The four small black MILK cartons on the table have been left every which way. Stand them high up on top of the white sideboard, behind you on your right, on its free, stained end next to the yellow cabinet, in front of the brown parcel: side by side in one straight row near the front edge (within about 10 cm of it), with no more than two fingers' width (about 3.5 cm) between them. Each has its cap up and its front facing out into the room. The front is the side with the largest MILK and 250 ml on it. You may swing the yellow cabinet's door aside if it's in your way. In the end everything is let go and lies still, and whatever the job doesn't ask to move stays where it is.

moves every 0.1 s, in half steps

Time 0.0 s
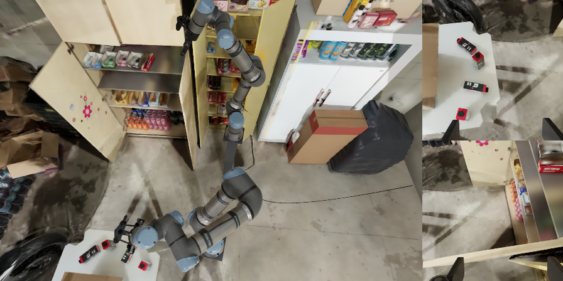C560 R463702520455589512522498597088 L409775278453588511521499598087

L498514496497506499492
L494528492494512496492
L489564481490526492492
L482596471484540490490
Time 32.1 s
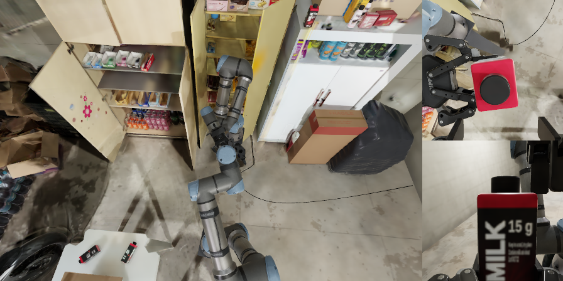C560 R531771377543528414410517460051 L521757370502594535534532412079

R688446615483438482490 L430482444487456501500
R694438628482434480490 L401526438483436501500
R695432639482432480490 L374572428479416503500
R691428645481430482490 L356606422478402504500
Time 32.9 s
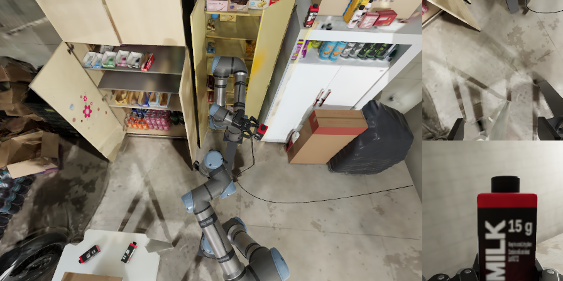C560 R577755408586508449449518416051 L493771354483597515581523445079

R669426675483410488490 L348658401485386509500
R664424677484406490490 L350658400485386511500
R659422682486402489490 L349660403489386510500
R655422686487400491490 L348660405491386509500
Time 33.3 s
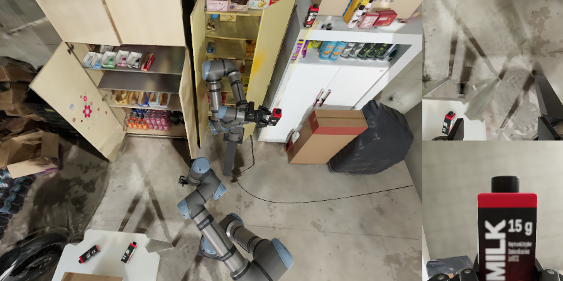C560 R598746429599501485485514402051 L474790342475597498596524487079

R648422689489398490490 L347660408495386509500
R644422691491396491490 L344660411497386508500
R638420696491398491490 L345660413500388509500
R634420698493400490490 L343658414502388508500
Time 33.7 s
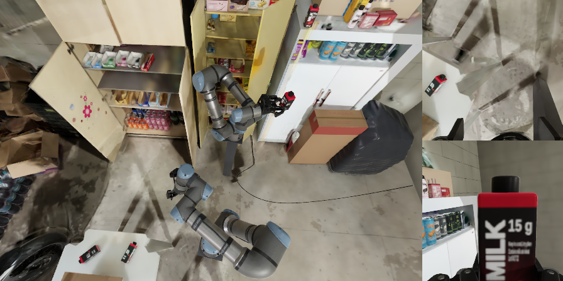C560 R618735454594497533533508406051 L453811331476596483588528537079

R627418701494404492490 L344658411504390509500
R623418703494408492490 L344658411506390508500
R618420707497414493490 L347658408507390510500
R615422709497418495490 L348658405508388512500
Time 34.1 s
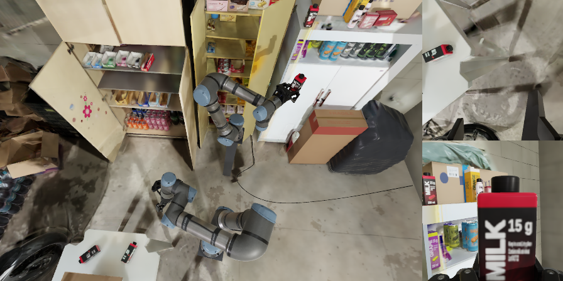C560 R633725478575495566567505426051 L433830321482595476561530573079

R611424711498424496490 L352660404509388514500
R608424714497430497490 L353660403508388516500
R607426715497436497490 L355662402508388516500
R607428715495442498490 L356662399508388518500
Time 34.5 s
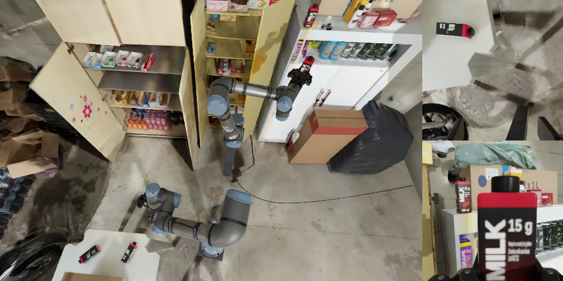C560 R647715504551495586586503449051 L415848310488595472519530594079

R607430715496448500490 L358664398509388520500
R607432715496454500490 L358664398510388522500
R607432715496458500490 L357662401512390525500
R607434715494462501490 L357662401513390527500
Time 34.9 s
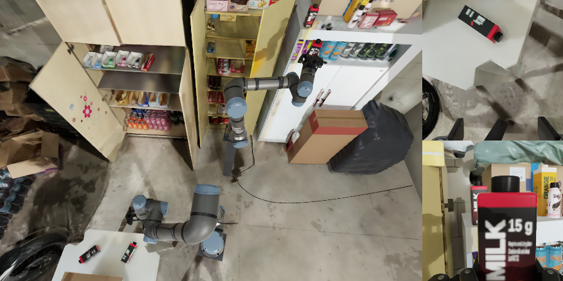C560 R660707529533497595595502467051 L398868298493596472472525593079

R607434715493466499490 L357662401513392529500
R607436715493468499490 L357662401513394529500
R602440706495472498490 L364654407513400529500
R598442697497474497490 L371646412513406529500
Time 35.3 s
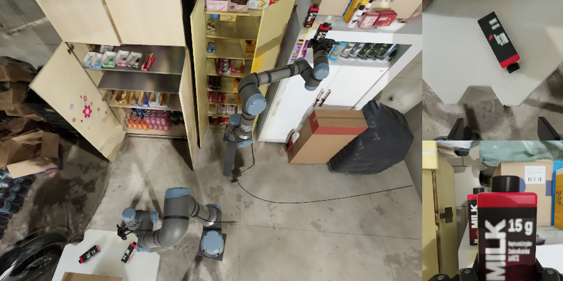C560 R673699554519500598598501481051 L380887287493596474432515572079

R584452671497478499490 L389626423512420525500
R572458650499482498490 L405608434511430524500
R555470613499486498490 L430584449508448518500
R540478587499490498490 L447564461506460513500
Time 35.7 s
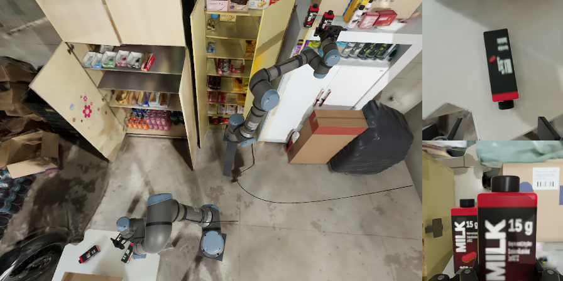C560 R682693573511500599599501489051 L368900278491597476413504549079

R530486559499494498490 L463544473504472509500
R521490541 L474532481503480507500
R514496526 L484520490502488504500
R509498515 L492512493503492501500
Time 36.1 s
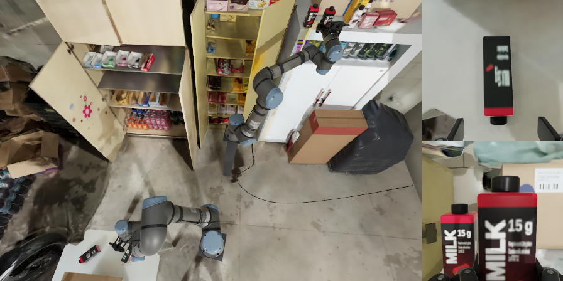C560 R684691578509500600600500491051 L364904276490597476409501541079

R506500508 L497508497
R504502505 L499504498
R503502503
hold
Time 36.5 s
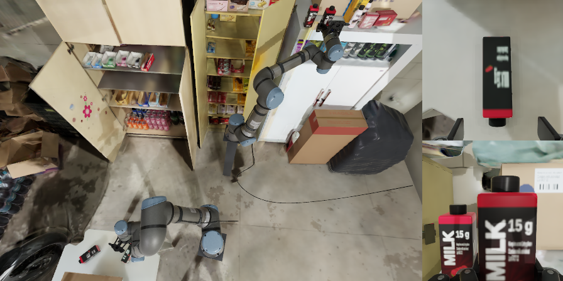C560 R685691579509500600600500491051 L364905276490597476408500539079

hold
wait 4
R499502507 L498506496
R500504515 L497514495
R503510536503500501490 L495530489
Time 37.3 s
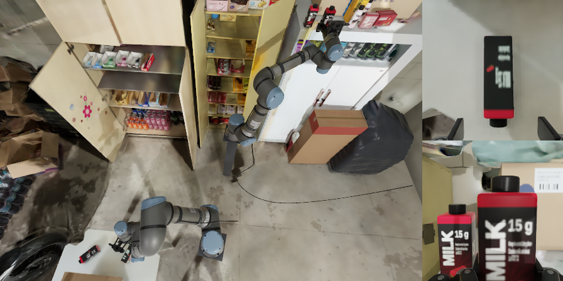C560 R685691580509500600600500491051 L364906275491597477408501539079

R506514555 L493544485
R507518576 L493564479
R508518593503500501490 L491580476499502503500
R508518598 L491584476
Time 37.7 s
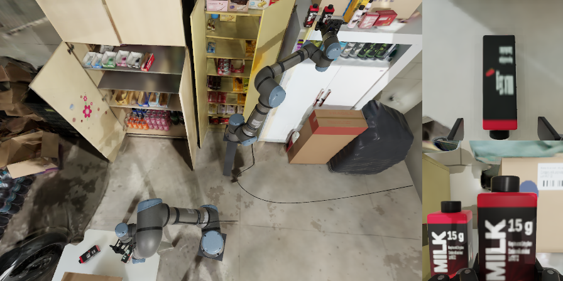C560 R686694588509499600600500491051 L363913273491597477408501539079

R507520596 L490582478
R506524579 L492570482
R505528559 L493558485
R502526539 L495544489
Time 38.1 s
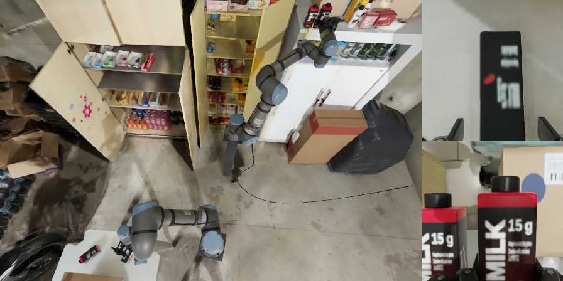C560 R687696598509499600600500491051 L362922271490597476408500540079

R502524523 L496532491
R501522513 L497522495
R501518506 L497514497
R501514502 L497508499
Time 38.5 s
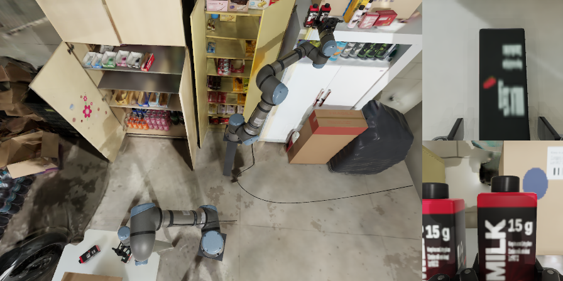C560 R687698600509499600600500491051 L362925270490597476408500540079

R501510502 L497504499
R501506502
hold
hold
hold
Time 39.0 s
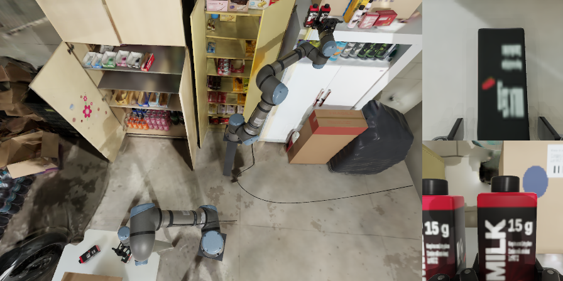C560 R687699600509499600600500491051 L362925270490597476408500540079

R500502500500500500514 L500500500500500500460
R500502500500500500511 L500500500500500500460
R500502500500500500511 L500498500500500500460
R500500500500500500511
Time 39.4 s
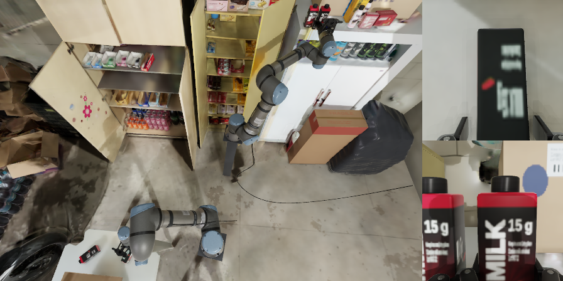C560 R687699600509499600600500491057 L362925270489597476408500540064

R500500500500500500511 L500498500500500500460
L500498500500500500460
L500498500499500498460
L502498499499500498460
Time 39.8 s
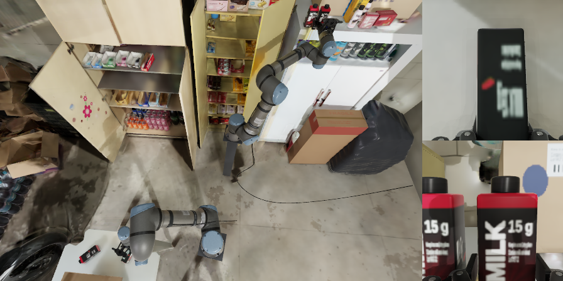C560 R687699600509499600600500491062 L362925270490597476408500540043

L502498499500500500460
hold
hold
hold
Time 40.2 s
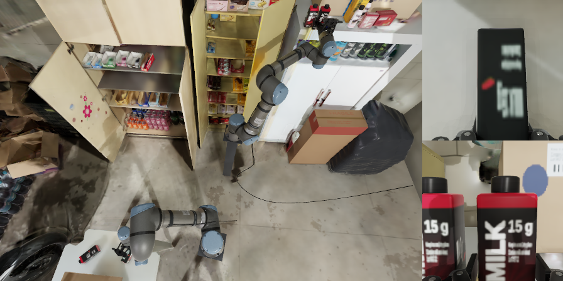C560 R687699600509499600600500491062 L362925270490597476408500540042

hold
hold
hold
hold
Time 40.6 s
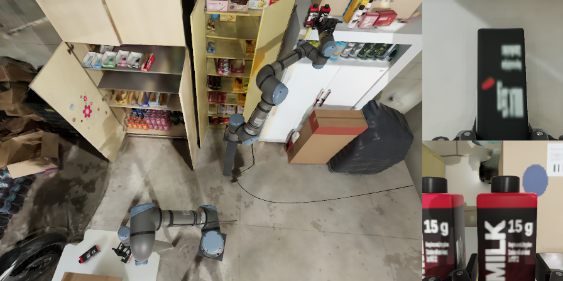C560 R687700600509499600600500491062 L362925270489597476408500540042

R499500483 L498488501
R497500466 L498474501
R493500424 L498442501
R491496385 L501414502
R483496340501502502500 L510390513497506497490
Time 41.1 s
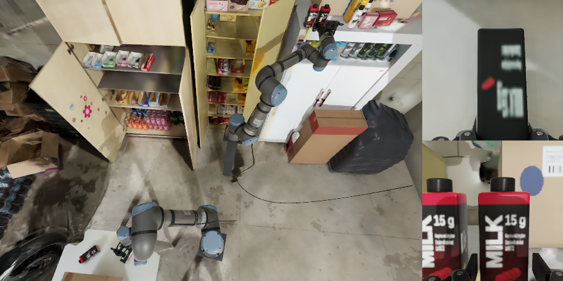C560 R686700593509499600600500491062 L362919270489597476408500540042

R477494303498506505500 L522372523493512494490
R464496281498510510500 L549362548486528489490
R451496267496516515500 L571354568478542486490
R437502265496520520500 L597356585472556482490
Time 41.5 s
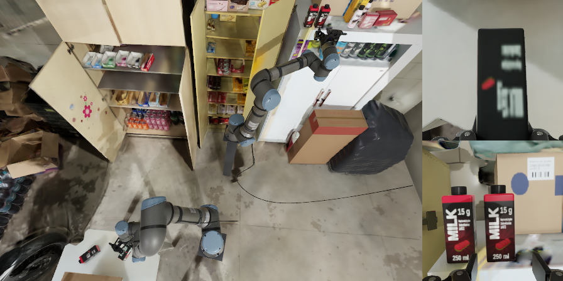C560 R683699568513500599599504487062 L366903274490596473413505549043

R424506264496524524500 L615356596467566480490
R412512268497528526500 L630362599464572479490
R404518269497530528500 L639364599463576477490
R396524275499534527500 L646366595461578478490
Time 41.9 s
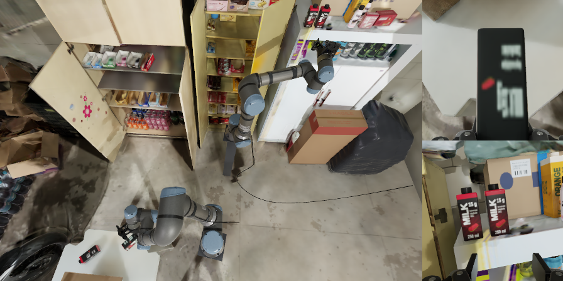C560 R675700543522503598597512478062 L379888285489592464428518567043

R390530278500538529500 L649368594461580478490
R386534279503544530500 L650368591461582478490
R385538282503548530500 L650368591461584478490
R387540281505554529500 L649368592462584480490
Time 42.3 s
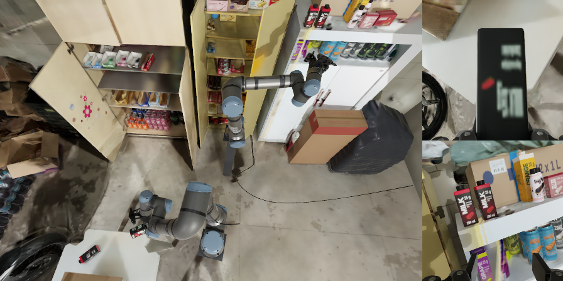C560 R661704512539507592588525460062 L398869298482586453460537584043

R389542280506560528500 L647366593464586479490
R389542280506566528500 L645366594465586481490
R390542278508572527500 L642364597467586482490
R386540279510578526500 L640364598470586483490
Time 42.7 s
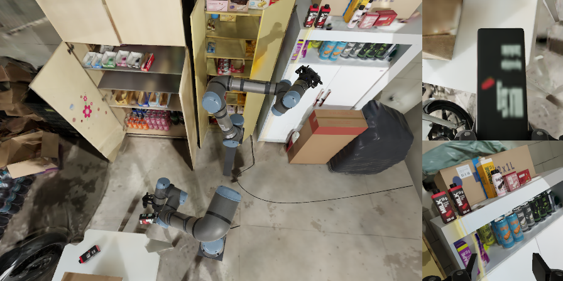C560 R648709485561511578571536439062 L416853310471581450495551586043

R385540280512582525500 L639364601473588484490
R378542285514584525500 L641364600474588486490
R371542289515586524500 L641364600474590488490
R361546296517588523500 L641362600475590489490
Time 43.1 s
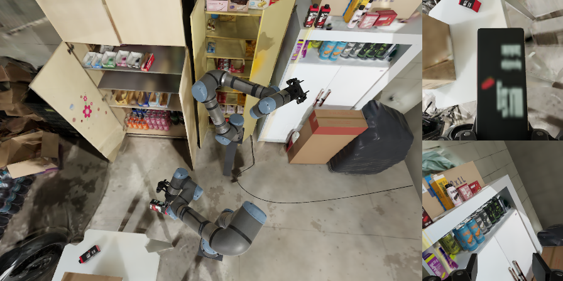C560 R636713462581515557546545423062 L430839320459578453525559577043

R351550302519590522500 L640362598475592489490
R340554312521590521500 L642362597474594492490
R332558320522590519500 L644362596474596492490
R323562328526590519500 L647362593473598495490
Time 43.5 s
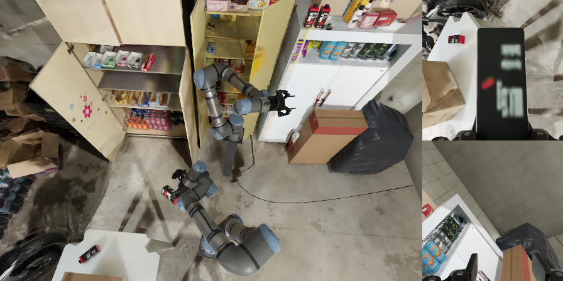C560 R616720435596521521506555417062 L449820334445576465556564552043

R315564339526590519500 L649362592472598497490
R307566349528590518500 L650362591472598497490
R298570360529590520500 L650360589473598499490
R290572375532588521500 L650360589473598499490
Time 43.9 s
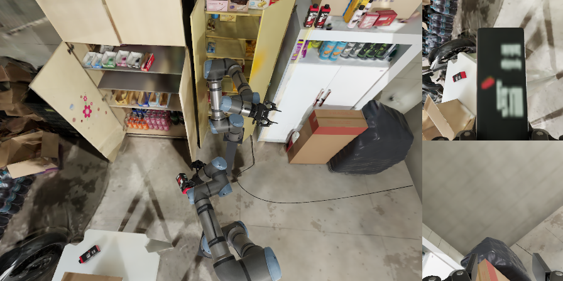C560 R597727418596527491476562426062 L465806344436574480571567522043

R283574389532586522500 L651360588473596499490
R276576408533582524500 L651360588473596499490
R271580421536580525500 L653362588474594501490
R266582439536580525500 L652364586474592501490
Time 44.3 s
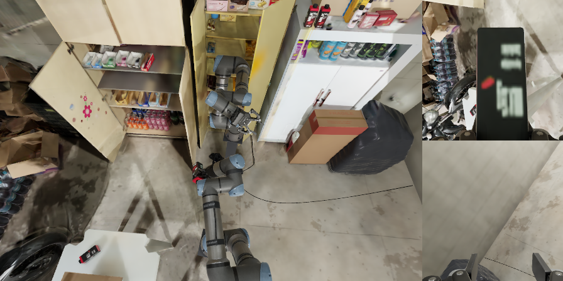C560 R567738403582541460443567453062 L485787356432573501572567481043

R263584451538578524500 L652366586474590501490
R270582461534576522500 L643376579475582503490
R276580469532572516500 L633386573478576504490
R303572475524566513500 L614404560480564505490
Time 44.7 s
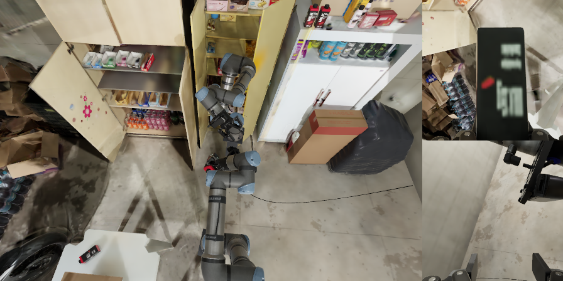C560 R543747397565553446428566480062 L500774365434574516561564454043

R325562480519558509500 L596420550484554503490
R364548484511546506500 L573440539488540503490
R395538487508536503500 L556456529490530502490
R425528491505526502500 L539470522495520503490
